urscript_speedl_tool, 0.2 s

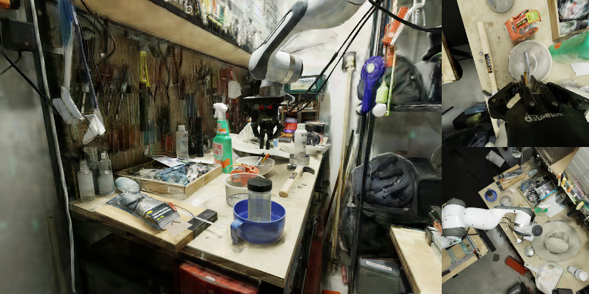R 164 158 817, -12 98 -17, -78 1 63, 23. Camera 260, 0 19 98, 100 2 0

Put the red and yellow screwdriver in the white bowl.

speedl(in_tool([0.038, 0.000, -0.188, 0.00, 0.00, 0.00]), a=5)
rq_move(192)
